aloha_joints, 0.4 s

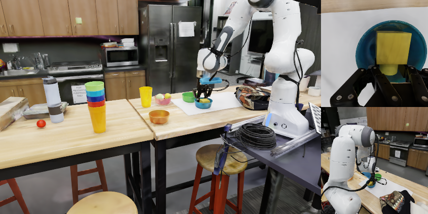R joints -9 16 19 -142 -13 157 36, 455 103 40, -2 2 -100, 27 96 1, 44. Camera -532 1053 510, 79 -50 -35, -54 -84 -1
[-0.157, 0.281, 0.333, -2.487, -0.221, 2.747, 0.633, 0.50]

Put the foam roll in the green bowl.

[-0.125, 0.292, 0.304, -2.477, -0.265, 2.766, 0.686, 0.50]
